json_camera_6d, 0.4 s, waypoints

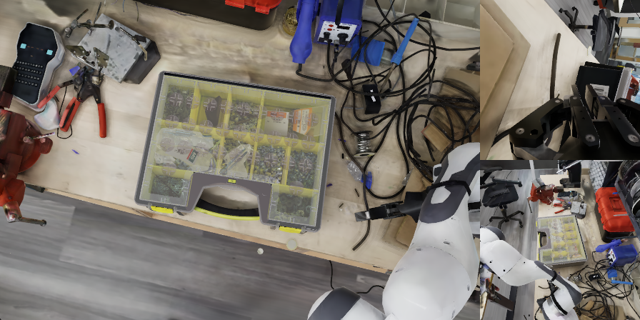R 284 130 1186, -82 24 52, -54 -3 -84, 16. Camera 1247, 0 -21 -98
{"arm": {"position": [0.284, 0.130, 1.186], "rotation": [0.182, 0.971, -0.155, -0.543, -0.033, -0.839], "gripper": 0.016}}

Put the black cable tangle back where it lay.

{"arm": {"position": [0.325, 0.137, 1.193], "rotation": [0.078, 0.980, -0.185, -0.716, -0.074, -0.694], "gripper": 0.016}}
